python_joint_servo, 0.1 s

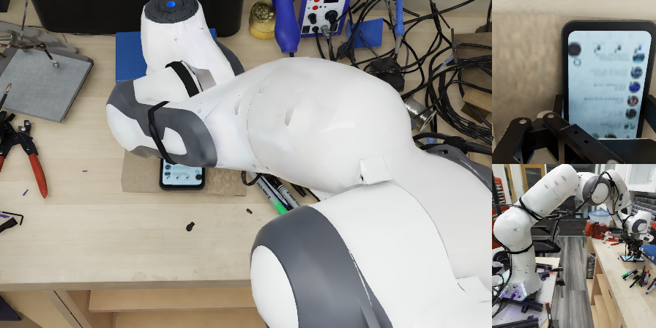R joints 12 51 12 -82 -13 132 28, 672 262 10, 0 0 -100, 1 100 0, 79. Camera 143 215 847, 52 -7 -85, -3 -100 6
arm.servo_j([0.206, 0.889, 0.214, -1.423, -0.224, 2.300, 0.489])
arm.gripper.move(0.079)

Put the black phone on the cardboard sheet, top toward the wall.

arm.servo_j([0.202, 0.883, 0.219, -1.414, -0.222, 2.282, 0.485])
arm.gripper.move(0.039)
